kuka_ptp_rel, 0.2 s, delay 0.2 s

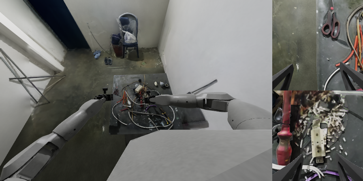R joints -31 -47 82 94 -103 -12 -51, 442 -189 54, 33 -3 -94, -10 -100 0, 61. L joints 34 49 -70 -86 80 32 -27, 587 247 125, 47 -10 -88, -23 -97 -2, 89. Torso joints -67. Base. Head -17 63. Camera 176 40 923, 44 -13 -89, -29 -96 0

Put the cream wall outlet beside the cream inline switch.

R: PTP_REL {A1 -0.04, A2 0.44, A3 0.00, A4 -0.99, A5 0.00, A6 0.00, A7 0.80}
R: GRIP(55.6)
L: GRIP(90.0)
